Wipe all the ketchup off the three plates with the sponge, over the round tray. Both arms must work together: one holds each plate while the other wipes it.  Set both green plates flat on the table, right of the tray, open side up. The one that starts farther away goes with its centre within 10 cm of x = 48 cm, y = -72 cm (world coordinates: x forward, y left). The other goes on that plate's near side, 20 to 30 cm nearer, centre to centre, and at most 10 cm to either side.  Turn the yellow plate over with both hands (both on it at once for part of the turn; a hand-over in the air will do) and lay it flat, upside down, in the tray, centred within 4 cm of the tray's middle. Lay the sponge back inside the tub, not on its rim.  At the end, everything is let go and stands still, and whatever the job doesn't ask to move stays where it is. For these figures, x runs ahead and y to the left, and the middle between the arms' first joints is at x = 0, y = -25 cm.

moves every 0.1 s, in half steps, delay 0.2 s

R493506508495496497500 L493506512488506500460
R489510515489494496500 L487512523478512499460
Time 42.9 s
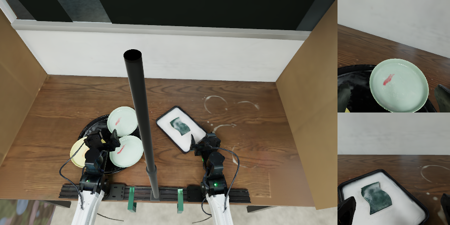C556 R546703358485511598599504514096 L428705360497514599596474507095

R477522533474486490500 L483518546458526497465
R464522546468478484500 L490500561452544496484
R453512558463470481500 L493490577447556495492
R447498564467466481500 L497490581450564495500
R442492570470464480500 L494488584452564496500
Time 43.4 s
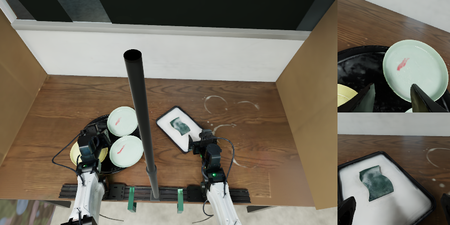C556 R543714363481534592598503519096 L421716366501547588595473513041

R440490574471462481500 L483488587455562498500
R441496572470462480500 L472484594461558501500
R441496575471462481500 L463490597462556502500
R446500571477466484500 L463502594464552503500
R451504566480470486500 L462512591466548504500
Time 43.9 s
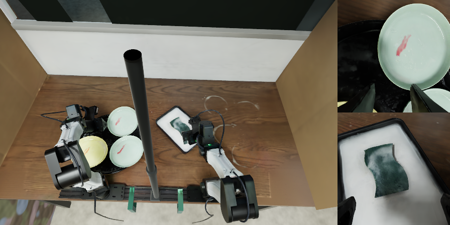C556 R534723374471567568593501538096 L418722378534582546593463498040

R460512553487476490500 L474528577476540505500
R467514546494480494500 L483542566484532507500
R477508533501484498500 L500542544494522506500
R481502526504488500500 L507538532500514504500
R483486525508490502500 L504520521504508505500
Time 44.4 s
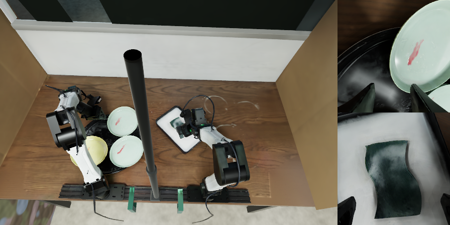C556 R528731381470582549587503549096 L413728391544589513590458487040

R484480523510492503500 L501508519504506505500
R484476523510494503500 L498504515503504502500
R484476523510494503500 L498504512503504502500
R485478522510494503500 L498504512503504502500
R485478522510494503500 L498504512
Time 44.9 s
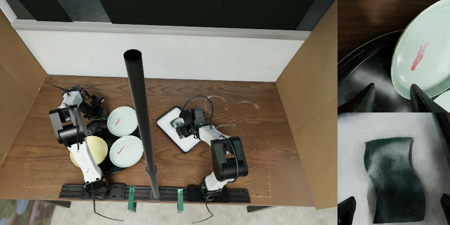C556 R528733381469582548586503551096 L414732393543590510590459485040

R487480518508496502500 L498502512
R492486514 L498498512
R496492507 L499496511
R498496503 L499498506
hold
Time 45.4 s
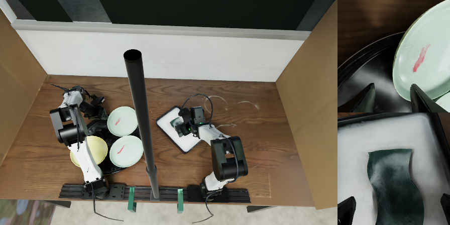C556 R526731384467580550585502553096 L414732394543590510590459483040

hold
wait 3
R502512497500498500500 L503514502503500499500
R505526491 L508530502
R505550487 L518546497499500497500
R508574477492498498500 L530560483494500494500
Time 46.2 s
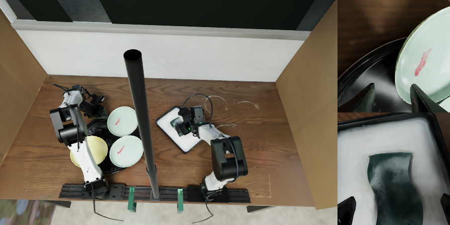C556 R526730385466579552584501554096 L413732396541590514590461481040

R510586471486498497500 L531554478491498492500
R510578474486500497500 L527540476491498492500
R508552477489500499500 L518524480492496493500
R510536474489500499500 L514516480492496493500
R511528472491502500500 L512514479491496492500
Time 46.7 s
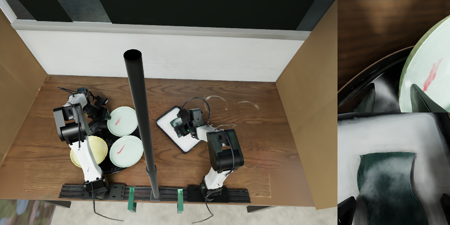C556 R525738387465578552583500555096 L416740398541590515590463478040

R510526474492502498500 L512514479491496492500
R510528474492502498500 L512512479492496493500
R511528472492502498500 L512510479492496493500
R510522478492502498500 L511506485494496494500
R506512490 L507500492
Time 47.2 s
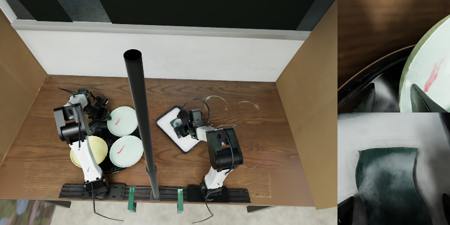C556 R525740386465579551583501556096 L417741397541590514590462479040

R504504498 L505498496
R504504498 L504498498
R502504497
R502504497
R504504498
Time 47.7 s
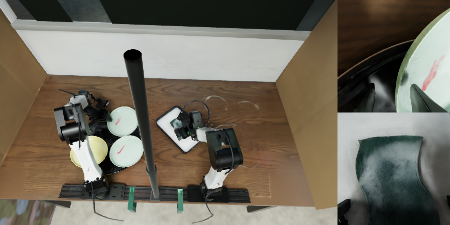C556 R525741384465579550583501556096 L418742395543589513590459482040

R504502498
hold
hold
hold
hold
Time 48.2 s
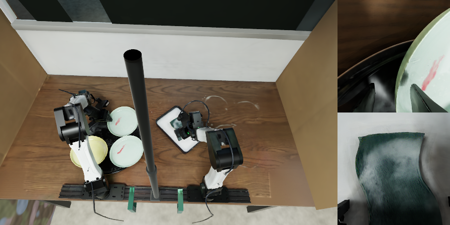C556 R525742384465580549583502556096 L418742395543589513589459482040

R502500501502500501460 L500498500500500500460
R500500500502500501460 L500498500500500500460
R499498502502500501460 L500498500500500500485
R498498503502500501460 L496502500
R498498503502500501460 L496502500
R499498502502500501460 L496502500
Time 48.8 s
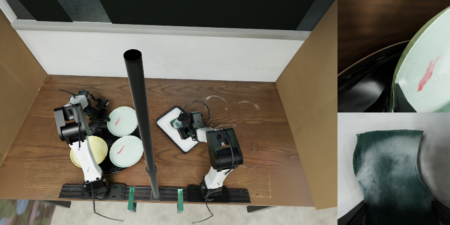C556 R526742384466580549583502555059 L418741395544589513589458482003

R499498502502500501460 L496502500
R499476502 L496494502
R499454502 L495488504
R491416504502498501490 L495468509
R483382513506498501490 L494448515
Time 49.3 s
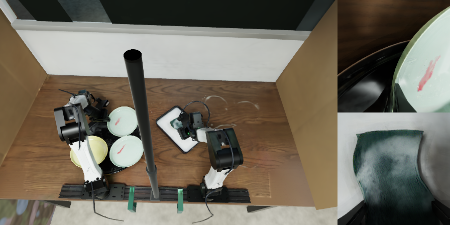C556 R526742383466581548583502555059 L418741395544589513589458482003

R449368524514492503490 L492430518507502504497
R420366528520488505490 L493418517509504505497
R376396512517480503490 L490422494502512508497
R353422499511478501490 L486430476499520511497
R338436493508478502490 L483446458494526515497
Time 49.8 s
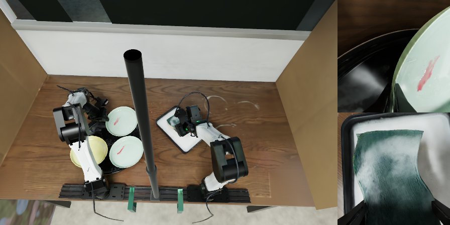C556 R519728380464583543580503560059 L418735392544590506589457485003

R336450494506480501490 L480456447492530518497
R335460491503482499490 L477464459495528518497
R333460490503482499490 L479468472498524515497
R330456491503480502490 L485474489503516511497
R329452490505480503490 L489476503508510507497
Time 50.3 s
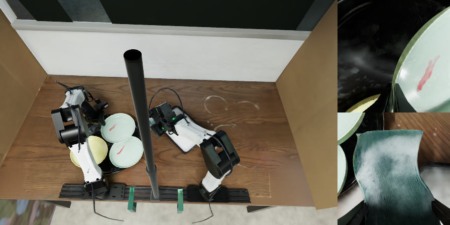C556 R485721375457583535565501576059 L417729380537592487589461477003

R328454487504478505490 L492476509510506503497
R327454484504478505490 L497476510510504503497
R354474486504482505490 L497476510508502502497
R380492489504484505490 L499476511509502500497
R429520496503492502490 L499480511507500499497
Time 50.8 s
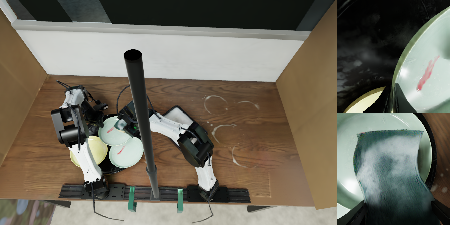C556 R451718371453584526549501587059 L415729378534593485589463473003

R460538502 L499486511506500501497
R479532504 L501492507
R489528499 L501496503
R497524494
R497518494
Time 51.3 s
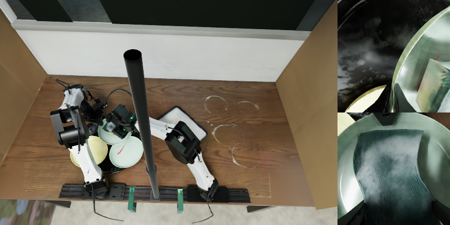C556 R439723371449583525545501590059 L415726379533594487589465471003

R498512492
R498512492
R498512492
R497512494
R499510495
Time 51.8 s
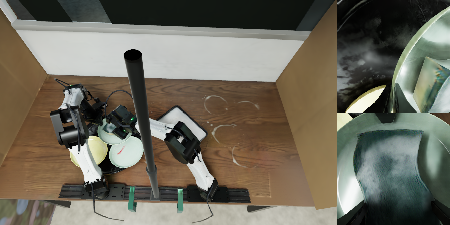C556 R439724370449583525545500590059 L415726379533594487589465471003

R500510496
R502508497
R502508497
R502506497
R501506498
R501506498
R501506498
R501504498
R501504498
R501504498
R501504498
R501504498
R501504498
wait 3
R490500494497496498490
R475496491495492497490
R481494485497492498490
